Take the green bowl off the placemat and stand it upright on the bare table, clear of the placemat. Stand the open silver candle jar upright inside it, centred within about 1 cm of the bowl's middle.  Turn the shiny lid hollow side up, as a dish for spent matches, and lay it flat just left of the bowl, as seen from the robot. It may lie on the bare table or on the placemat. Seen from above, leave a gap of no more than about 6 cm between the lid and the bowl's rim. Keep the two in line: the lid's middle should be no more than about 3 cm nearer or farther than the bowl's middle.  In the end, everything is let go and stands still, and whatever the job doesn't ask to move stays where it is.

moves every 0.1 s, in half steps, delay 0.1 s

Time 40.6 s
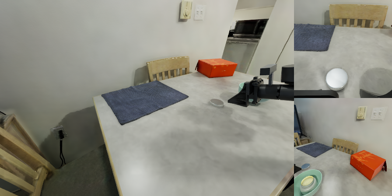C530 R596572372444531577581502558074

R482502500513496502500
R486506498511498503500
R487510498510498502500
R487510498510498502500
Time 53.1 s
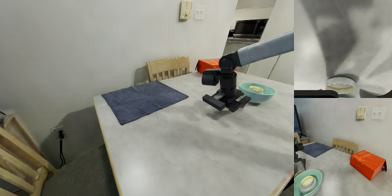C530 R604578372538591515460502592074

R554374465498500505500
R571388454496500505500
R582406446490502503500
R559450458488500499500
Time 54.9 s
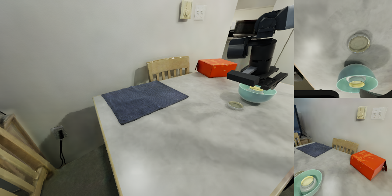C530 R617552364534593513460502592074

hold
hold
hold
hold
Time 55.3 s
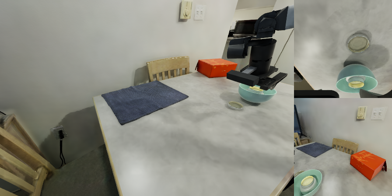C530 R616552364534593513460501592074

hold
hold
hold
hold
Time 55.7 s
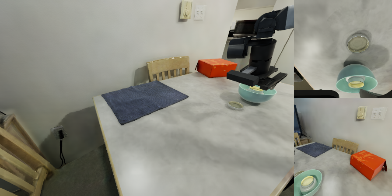C530 R616552364534593513460501592074

hold
hold
hold
hold
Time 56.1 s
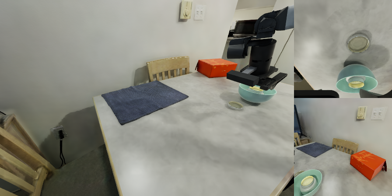C530 R616552364534593513460501592074

hold
hold
hold
hold
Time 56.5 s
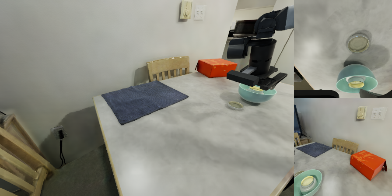C530 R616552364534593513460501592074

done
